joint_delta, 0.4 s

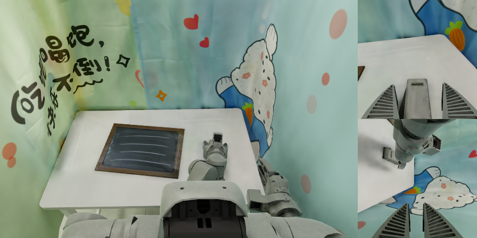R joints -129 13 14 -168 -80 15 20, 338 -269 212, 93 -2 -36, 36 2 93, 27. L joints 49 -17 38 -104 -15 58 44, 557 -136 50, 77 -14 -62, -17 -99 1, 90. Camera -117 32 960, 68 1 -73, -1 -100 -1

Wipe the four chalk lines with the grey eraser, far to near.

R488453486501496450491475 L494506500517497484499501
